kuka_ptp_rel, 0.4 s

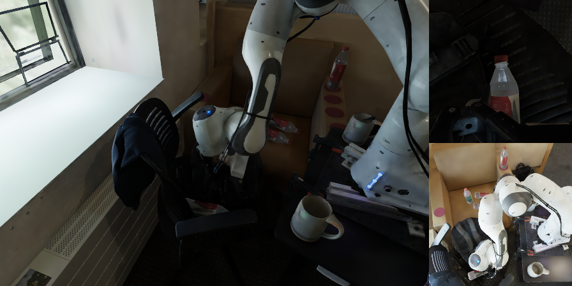R joints -7 54 25 -122 -44 152 34, 393 203 -131, -23 -5 -97, -31 95 3, 86. Camera 119 683 588, 43 -63 -65, -82 -57 1

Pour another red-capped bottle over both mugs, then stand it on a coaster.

PTP_REL {A1 3.70, A2 5.82, A3 -5.06, A4 3.61, A5 -3.95, A6 5.32, A7 -0.32}
GRIP(71.9)
